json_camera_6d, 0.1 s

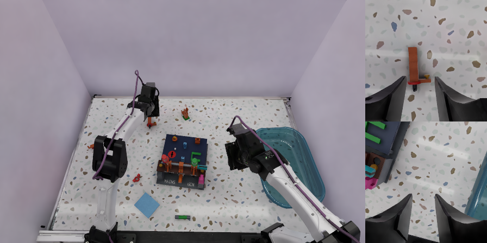R 203 155 879, -17 1 99, 96 -25 17, 34. L -160 -47 1123, -3 -15 99, 100 -4 3, 43. Camera 996, -1 -56 -83
{"right": {"position": [0.203, 0.155, 0.879], "rotation": [-0.245, -0.969, -0.031, 0.955, -0.246, 0.165], "gripper": 0.034}, "left": {"position": [-0.160, -0.047, 1.123], "rotation": [-0.038, -0.988, -0.151, 0.999, -0.043, 0.027], "gripper": 0.043}}

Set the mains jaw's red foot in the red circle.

{"right": {"position": [0.203, 0.155, 0.880], "rotation": [-0.246, -0.969, -0.030, 0.955, -0.247, 0.165], "gripper": 0.034}, "left": {"position": [-0.176, -0.050, 1.139], "rotation": [-0.078, -0.988, -0.134, 0.996, -0.083, 0.033], "gripper": 0.044}}
